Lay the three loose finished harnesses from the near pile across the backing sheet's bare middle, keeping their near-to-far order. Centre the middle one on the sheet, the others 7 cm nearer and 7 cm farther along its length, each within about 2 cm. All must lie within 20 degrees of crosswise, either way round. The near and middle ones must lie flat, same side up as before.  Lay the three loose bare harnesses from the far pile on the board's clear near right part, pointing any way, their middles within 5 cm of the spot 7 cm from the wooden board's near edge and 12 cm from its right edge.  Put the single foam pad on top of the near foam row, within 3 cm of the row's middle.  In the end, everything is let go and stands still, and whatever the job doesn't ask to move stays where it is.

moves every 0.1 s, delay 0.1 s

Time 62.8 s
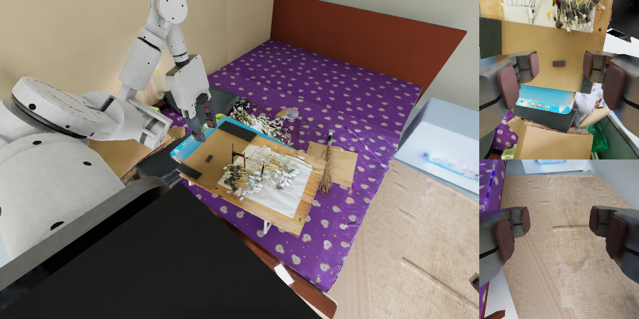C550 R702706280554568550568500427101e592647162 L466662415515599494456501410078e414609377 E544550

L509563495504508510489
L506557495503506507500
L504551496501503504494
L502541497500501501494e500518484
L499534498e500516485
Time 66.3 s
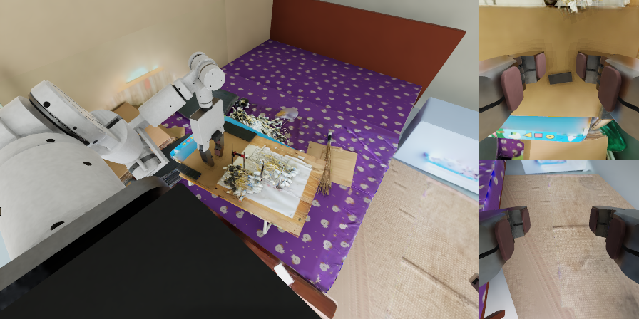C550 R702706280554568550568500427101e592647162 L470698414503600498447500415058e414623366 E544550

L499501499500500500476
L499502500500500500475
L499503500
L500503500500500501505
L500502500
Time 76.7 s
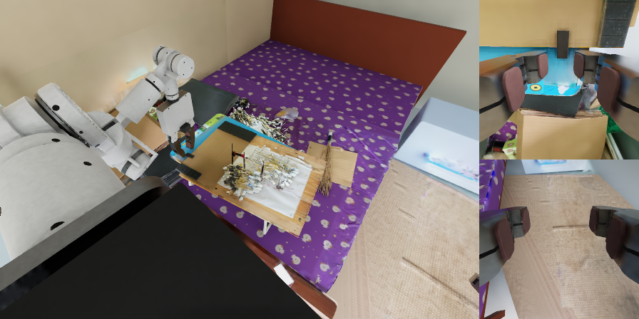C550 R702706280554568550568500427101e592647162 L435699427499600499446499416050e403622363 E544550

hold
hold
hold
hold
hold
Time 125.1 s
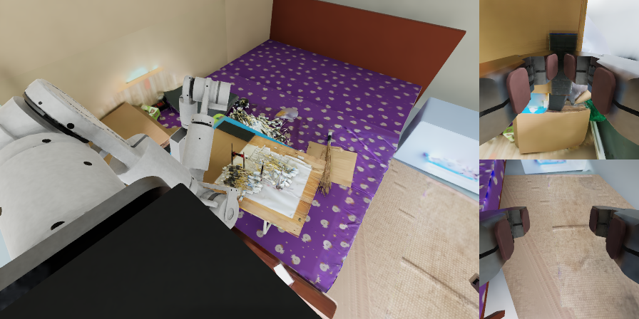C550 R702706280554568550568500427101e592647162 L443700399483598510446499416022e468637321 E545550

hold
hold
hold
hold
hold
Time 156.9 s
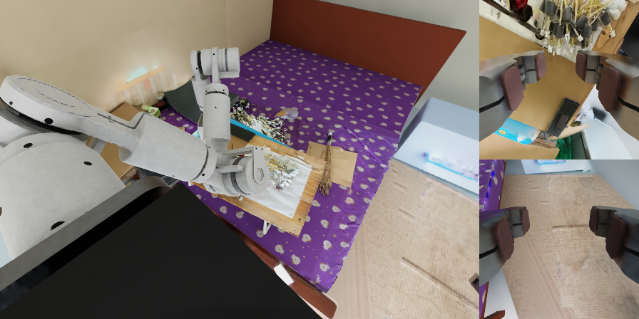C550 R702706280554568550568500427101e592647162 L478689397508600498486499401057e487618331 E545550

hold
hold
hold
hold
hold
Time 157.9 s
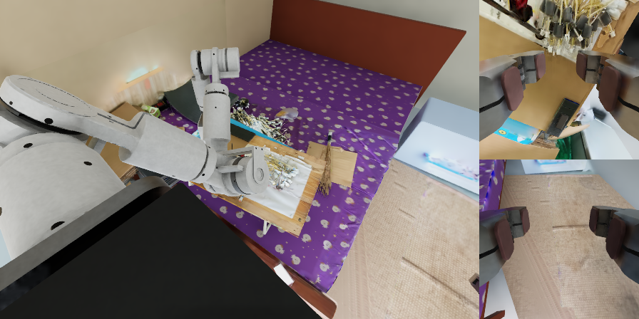C550 R702706280554568550568500427101e592647162 L478689397508600498486499401058e487618331 E545550

hold
hold
hold
hold
hold
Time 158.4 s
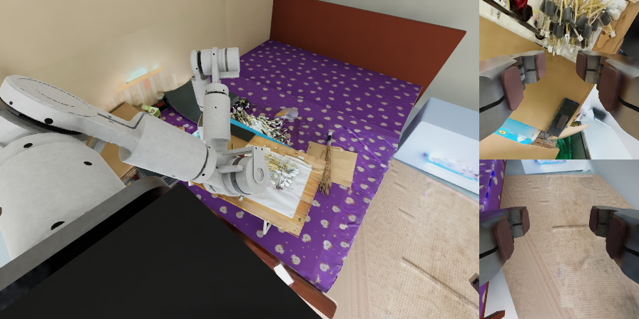C550 R702706280554568550568500427101e592647162 L478689397508600498486499401057e487618331 E545550

hold
hold
hold
hold
hold
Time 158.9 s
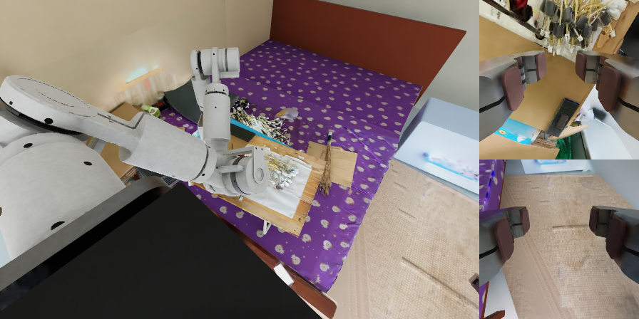C550 R702706280554568550568500427101e592647162 L478689397508600498486499401057e487618331 E545550

hold
hold
hold
hold
hold
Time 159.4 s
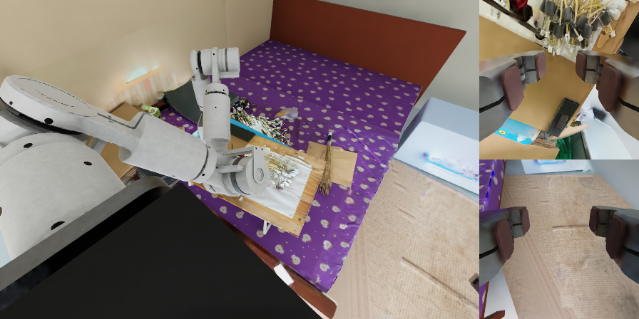C550 R702706280554568550568500427101e592647162 L478689397508600498486499401058e487618331 E545550

hold
hold
hold
hold
hold
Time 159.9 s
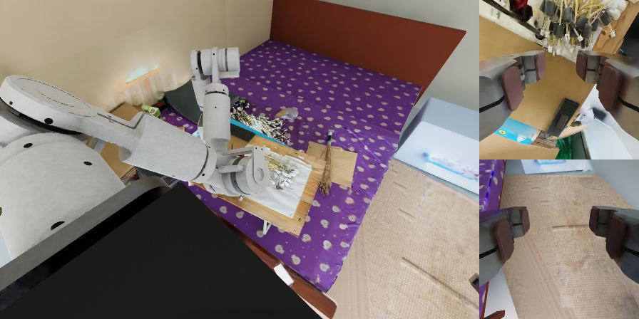C550 R702706280554568550568500427101e592647162 L478689397508600498486499401059e487618331 E545550

hold
hold
hold
hold
hold
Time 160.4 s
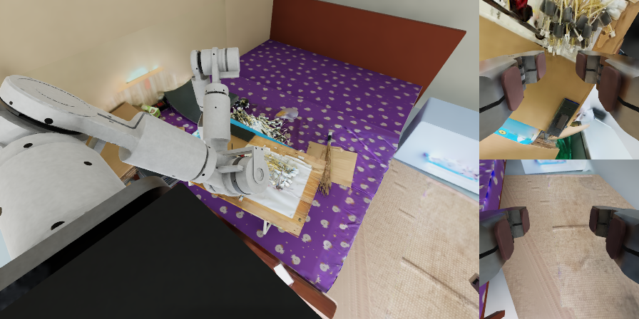C550 R702706280554568550568500427101e592647162 L478689397508600498486499401057e487618331 E545550

hold
hold
hold
hold
hold
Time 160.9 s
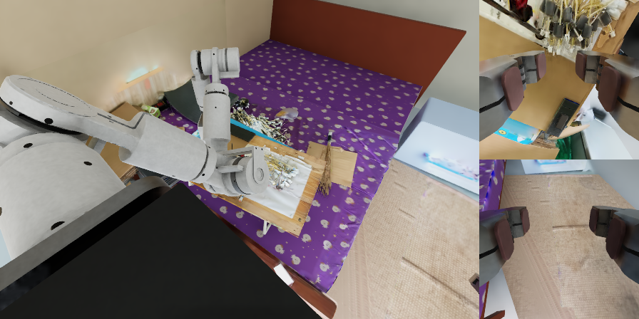C550 R702706280554568550568500427101e592647162 L478689397508600498486499401057e487618331 E545550

hold
hold
hold
hold
hold
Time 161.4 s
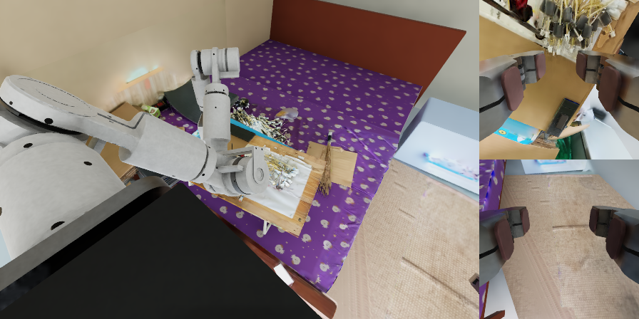C550 R702706280554568550568500427101e592647162 L478689397508600498486499401058e487618331 E545550

hold
hold
hold
hold
L500506501500500500477
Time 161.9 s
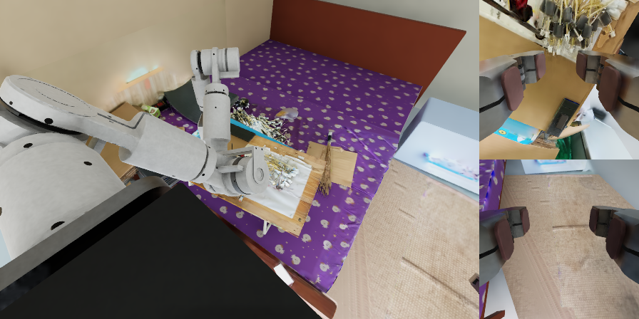C550 R702706280554568550568500427101e592647162 L478689397508600498486499401058e487619331 E545550

L501512502500500500478
L501514502500500500494
L502514501500500500490e490511497
L501511500e488512497
L499509500
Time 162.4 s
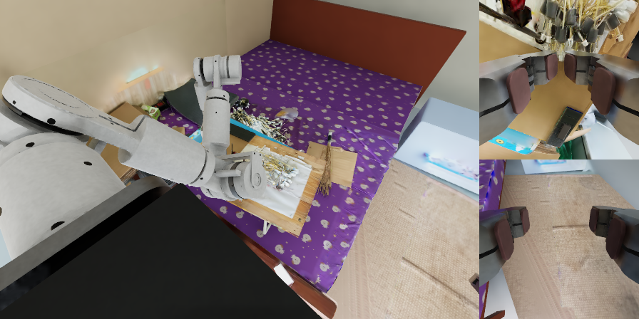C550 R702706280554568550568500427101e592647162 L480695398509600498486500401023e485621329 E545550

L499505500
hold
hold
hold
hold
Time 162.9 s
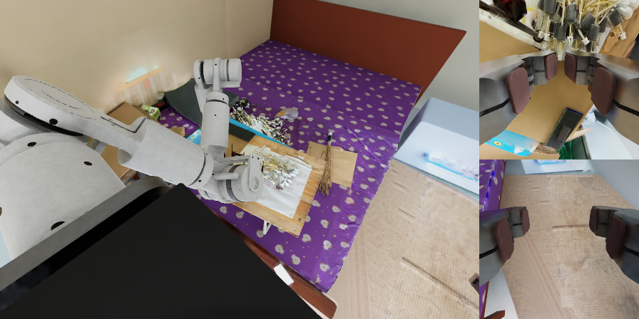C550 R702706280554568550568500427101e592647162 L480697398509600498486499401023e484623329 E545550

hold
hold
hold
L500500500500500500495
L500500501
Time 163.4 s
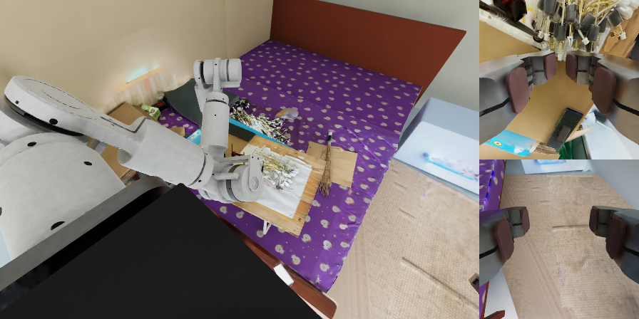C550 R702706280554568550568500427101e592647162 L480697398509600498486499401023e484623329 E545550

L500501501500500500496
hold
L500501500e491508501
Le489509501
hold
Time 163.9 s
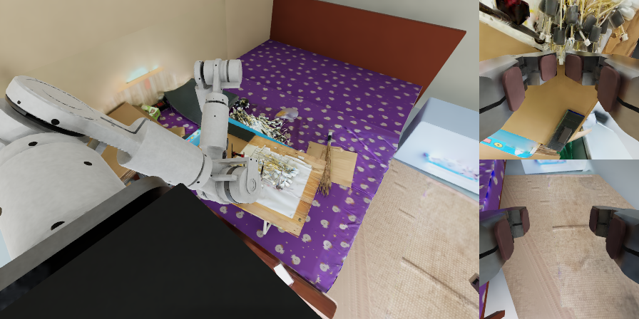C550 R702706280554568550568500427101e592647162 L480697398509600498486500401016e482624329 E545550

hold
L498490501
L496480500
L486481505500502500500e487503517
L477485511501504500500e479505523
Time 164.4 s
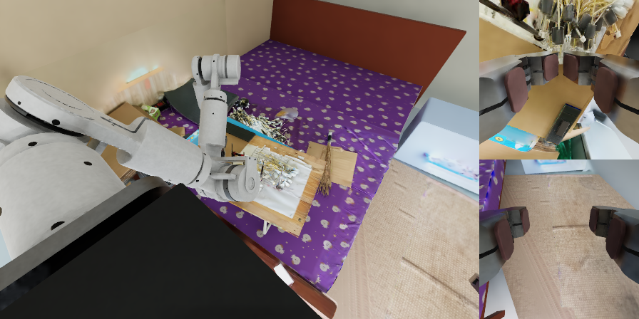C550 R702706280554568550568500427101e592647162 L478692398509600498486499401016e480624332 E545550

L469490514501504500500
L470495512500504500500
L483498507
L495500503
hold
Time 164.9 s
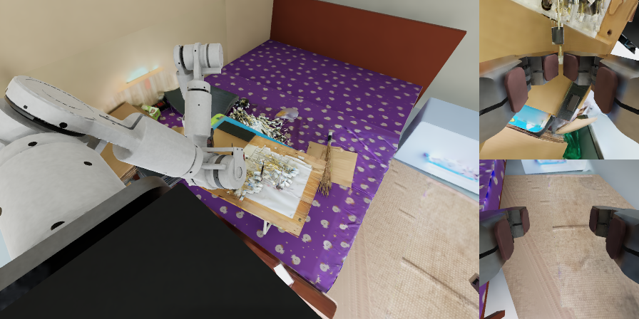C550 R702706280554568550568500427101e592647162 L466688404508600498480500402016e472625342 E545550

hold
hold
L488500507500504500500
L477500514500508500500
L464500522500512500500
L455500528500515501500
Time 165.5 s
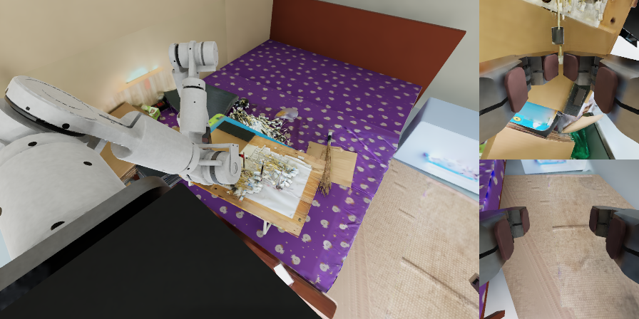C550 R702706280554568550568500427101e592647162 L461689407509600497471500404016e467625347 E545550

L461501538500514501500
L472503547500514500500
L494505549500508501500
L514507550
L521510541
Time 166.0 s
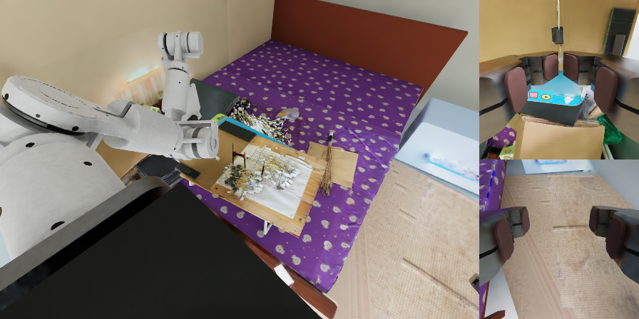C550 R702706280554568550568500427101e592647162 L448691430507600495451499413016e452619363 E545550

L520511530
L512513519
L506515509
L502517503
L500517500
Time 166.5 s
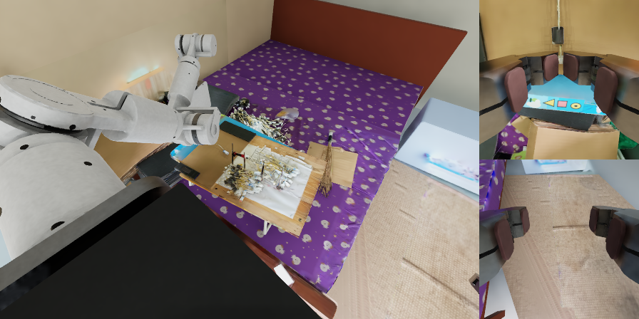C550 R702706280554568550568500427101e592647162 L457698442507600495450500413016e452612370 E545550

L500510500
L500503499e495503500
Le495502500
L498500500
hold
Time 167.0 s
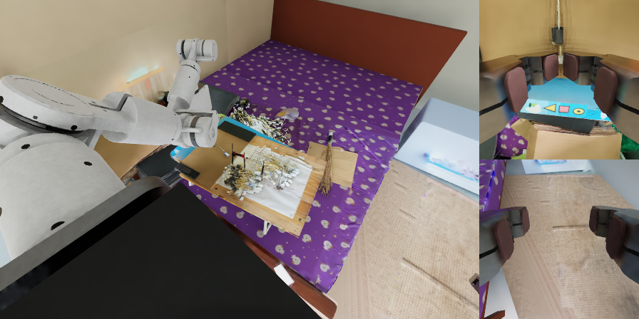C550 R702706280554568550568500427101e592647162 L457701442507600495450500413016e451613369 E545550

hold
hold
L499500500500499500508
L499499500500500500508
L500497500500500500508
L500495500500500500507
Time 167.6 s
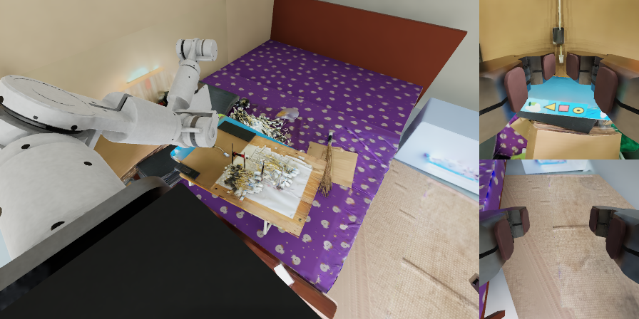C550 R702706280554568550568500427101e592647162 L457701442507600496451500413026e451613370 E545550

L500488500500500500514
L500483500500500500516
L506483487500493498505
L511486473500487497500
L519484456499480497500
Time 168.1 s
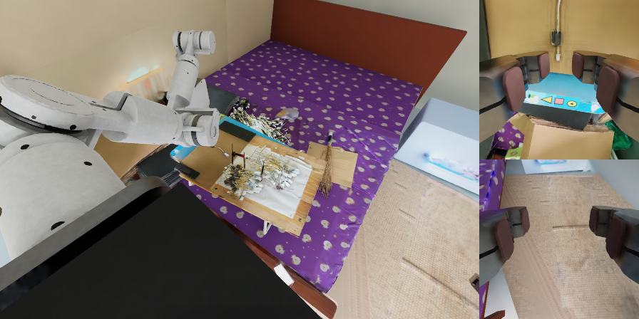C550 R702706280554568550568500427101e592647162 L457694439509600496457500410043e454614367 E545550

L523479444499474496506
L528479440500470494507
L530481440499468494500e540512453
L540488448499475496508e540507452
L546495458500483499509
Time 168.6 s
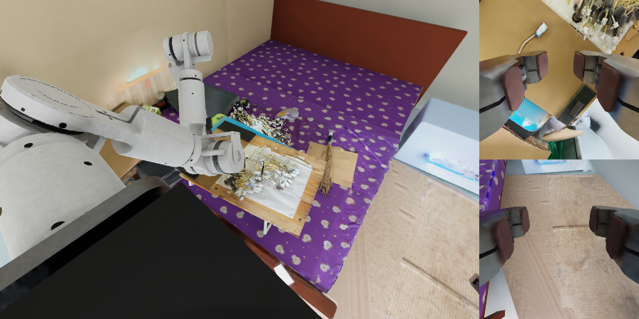C550 R702706280554568550568500427101e592647162 L470684410517599501508500400052e472622347 E545550

L536508474500491500500
L524520488500497499500
L510514495
L502504497
hold
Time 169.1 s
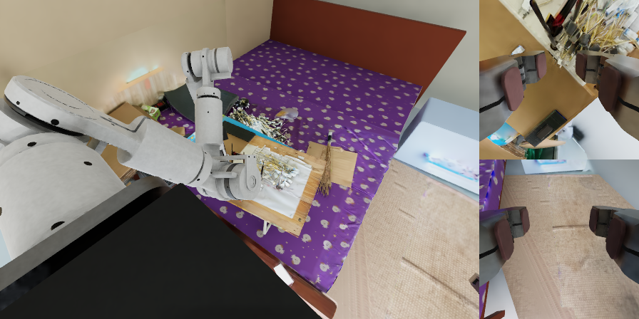C550 R702706280554568550568500427101e592647162 L484688401518598504520500402057e482623331 E545550

hold
hold
hold
hold
hold
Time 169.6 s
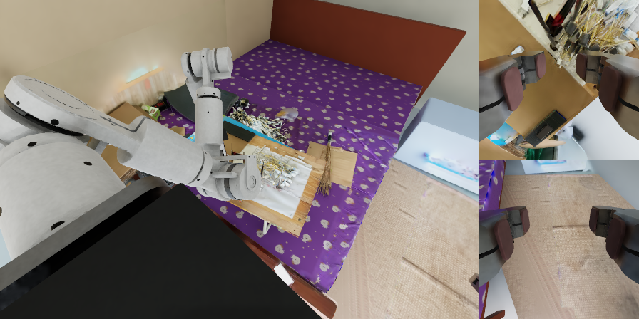C550 R702706280554568550568500427101e592647162 L484688401518598504520500402058e482623331 E545550

hold
hold
hold
hold
hold
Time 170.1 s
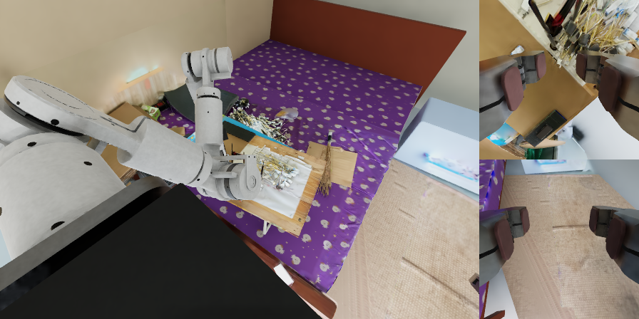C550 R702706280554568550568500427101e592647162 L484688401518598504520500402056e482623331 E545550

hold
hold
hold
hold
hold
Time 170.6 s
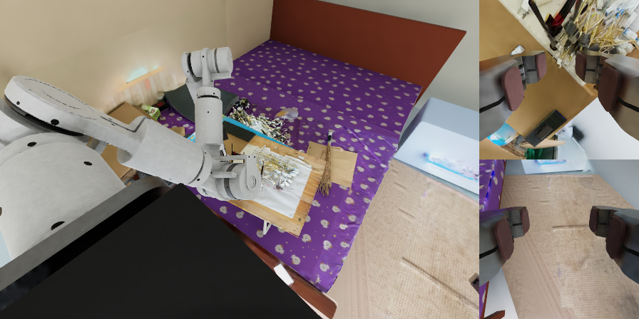C550 R702706280554568550568500427101e592647162 L484688401518598504520500402056e482623331 E545550

hold
hold
hold
hold
hold
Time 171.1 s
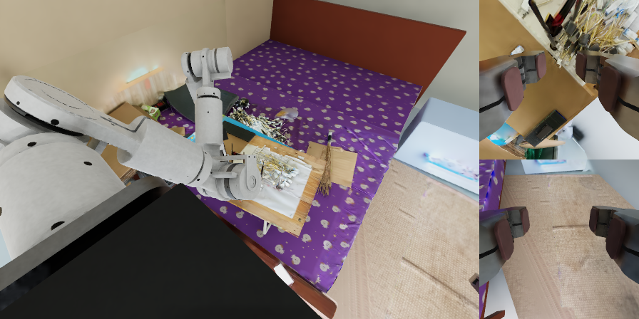C550 R702706280554568550568500427101e592647162 L484688401518598504520500402057e482623331 E545550

hold
hold
hold
hold
hold
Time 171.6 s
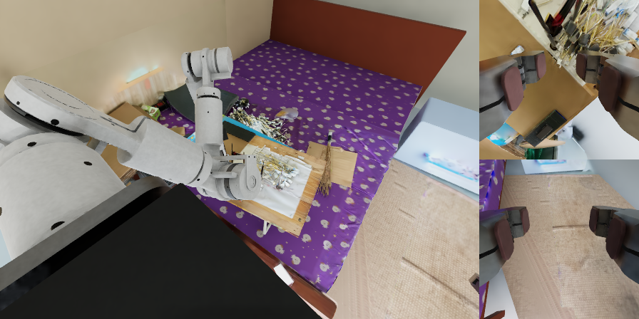C550 R702706280554568550568500427101e592647162 L484688401518598504520500402058e482623331 E545550

hold
hold
hold
hold
hold
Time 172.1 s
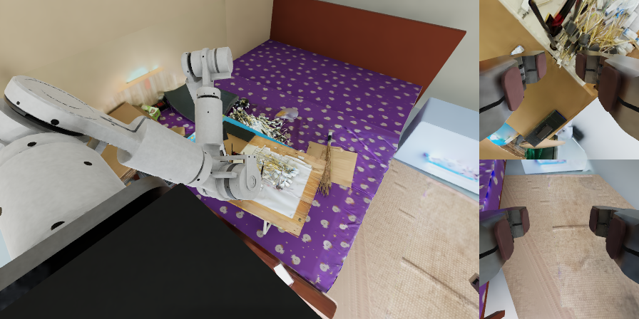C550 R702706280554568550568500427101e592647162 L484688401518598504520500402056e482623331 E545550

hold
hold
hold
hold
hold
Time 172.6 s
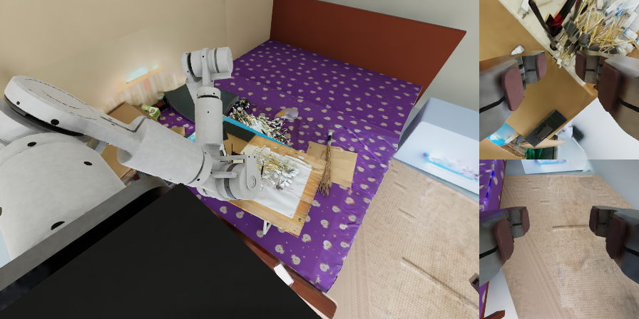C550 R702706280554568550568500427101e592647162 L484688401518598504520500402057e482623331 E545550

hold
hold
hold
hold
hold
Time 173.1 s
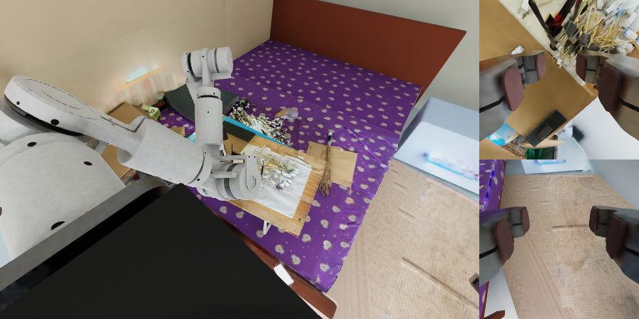C550 R702706280554568550568500427101e592647162 L484688401518598504520500402058e482623331 E545550

hold
hold
hold
hold
hold
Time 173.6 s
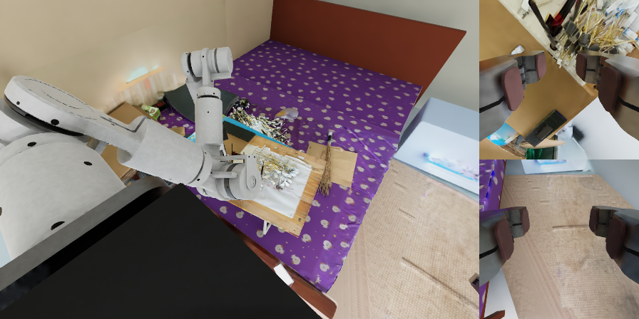C550 R702706280554568550568500427101e592647162 L484688401518598504520500402057e482623331 E545550

hold
hold
hold
hold
hold
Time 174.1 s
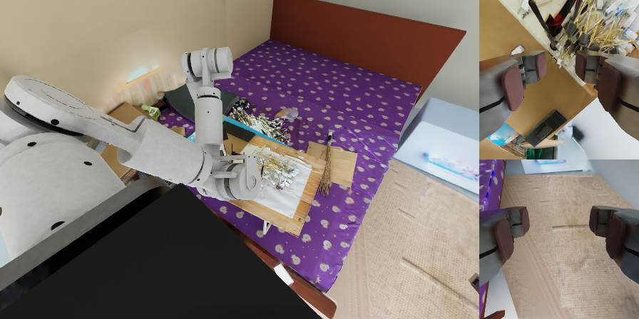C550 R702706280554568550568500427101e592647162 L484688401518598504520500402056e482623331 E545550

hold
hold
hold
hold
hold
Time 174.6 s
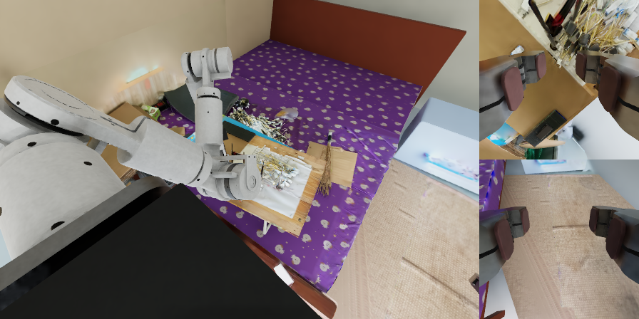C550 R702706280554568550568500427101e592647162 L484688401518598504520500402057e482623331 E545550

hold
hold
hold
hold
hold
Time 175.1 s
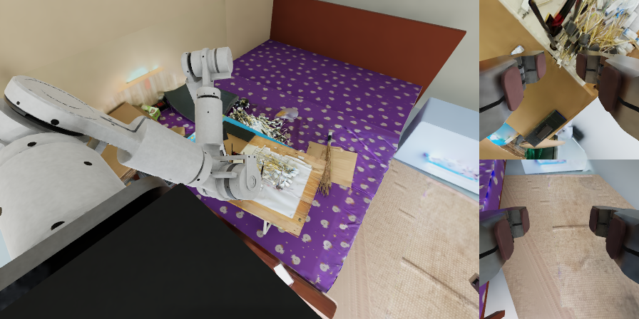C550 R702706280554568550568500427101e592647162 L484688401518598504520500402057e482623331 E545550

hold
hold
L502506500500499501479
L505512501500499501478
L505513500499500500491
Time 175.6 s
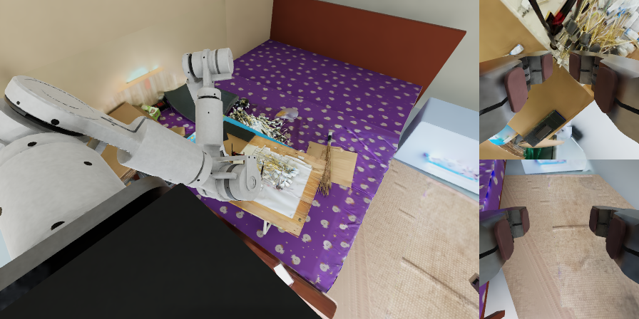C550 R702706280554568550568500427101e592647162 L484689401517599504522500402033e482624331 E545550

L504513500
L503510500500500500507e492508497
L501508499e491509497
L499505500
hold
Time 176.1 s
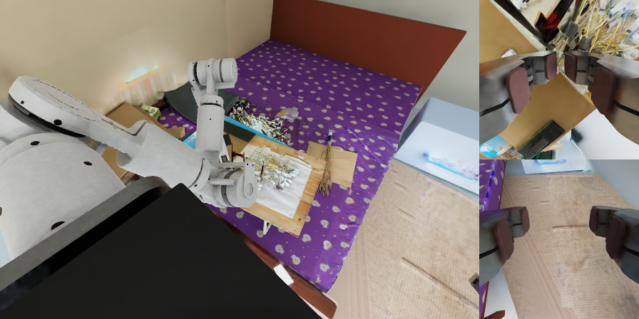C550 R702706280554568550568500427101e592647162 L486695400517599503521499402024e480626328 E545550

hold
hold
hold
L501500499
hold
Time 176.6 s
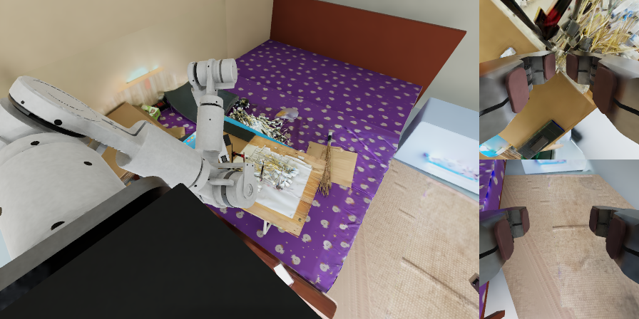C550 R702706280554568550568500427101e592647162 L486695400517599503521499402025e480626328 E545550

L502500499
L502500499
L502500499e494504501
L502500500e493505502
hold
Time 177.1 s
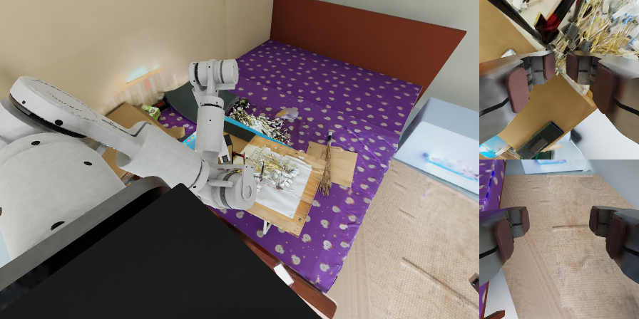C550 R702706280554568550568500427101e592647162 L487695400517599503522499402026e479627328 E545550

L501500500
hold
hold
hold
hold
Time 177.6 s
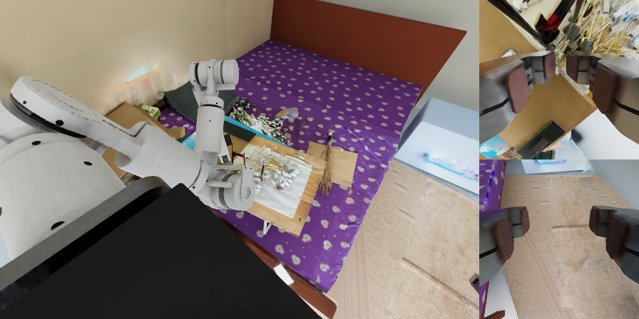C550 R702706280554568550568500427101e592647162 L487695400517599503522499402026e479627328 E545550

hold
hold
hold
hold
hold
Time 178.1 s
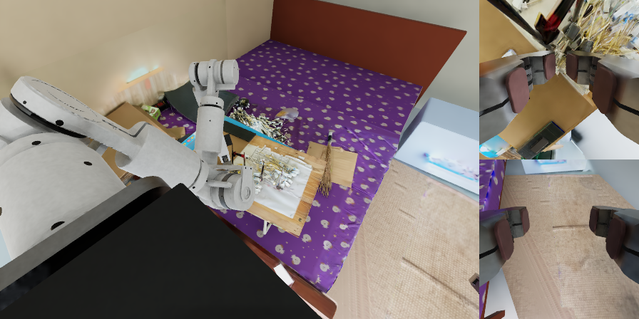C550 R702706280554568550568500427101e592647162 L487695400517599503522499402026e479627328 E545550

hold
L501500501
L501501500
L501500500
L502500500
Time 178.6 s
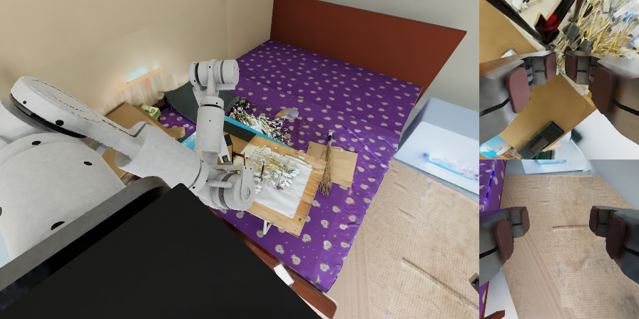C550 R702706280554568550568500427101e592647162 L487695400517599503522499402025e478628328 E545550

L502500501
L502501500e492505503
Le492505502
hold
hold
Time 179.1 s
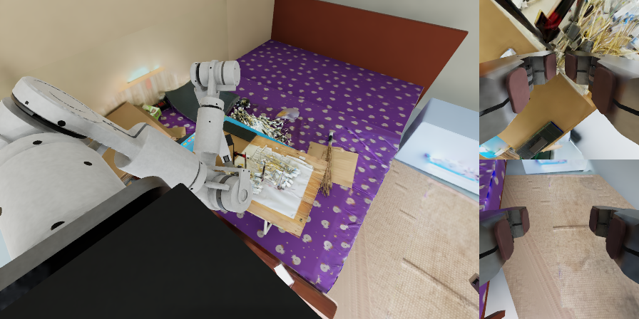C550 R702706280554568550568500427101e592647162 L488695400517599503522499403025e477629329 E545550

hold
hold
hold
hold
hold
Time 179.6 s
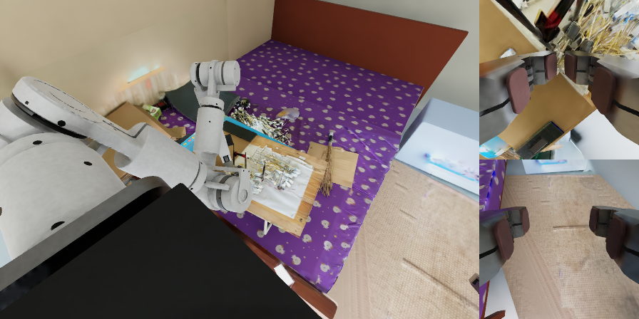C550 R702706280554568550568500427101e592647162 L488695400517599503522499402023e477629329 E545550

hold
hold
hold
L500500500500500500494
L499500500500500500495
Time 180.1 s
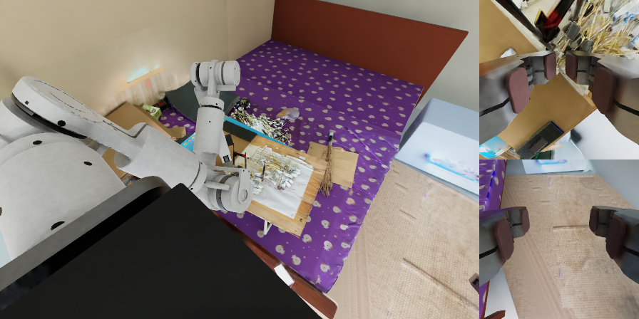C550 R702706280554568550568500427101e592647162 L488695400517599503522499402022e477629329 E545550

hold
L500501500
L500501500500500500496
L500501500500500500495e493504503
Le492505503
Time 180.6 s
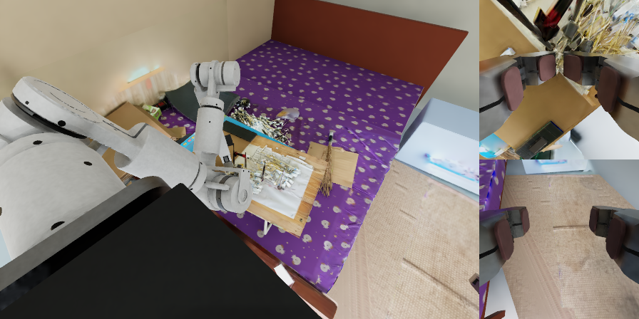C550 R702706280554568550568500427101e592647162 L488696400517599503522499402013e476629328 E545550

L498500500
L497498501500498500500
L496497501500497500500
L494496501500496500500
L492495501500494500500
